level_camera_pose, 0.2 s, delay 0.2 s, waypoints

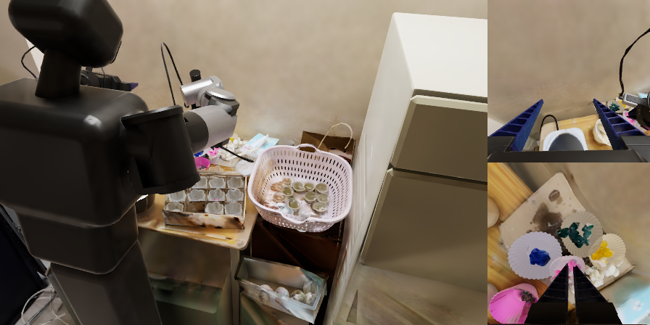R -115 810 1121, 2 95 30, 82 -19 54, 11. L -422 570 1183, 41 30 86, 91 -2 -42, 103. Camera 840, 0 62 78, 100 0 0
R471703530502595530582481554011 L394643546541530586591498458103

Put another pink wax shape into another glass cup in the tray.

R472688516501595530582482554000
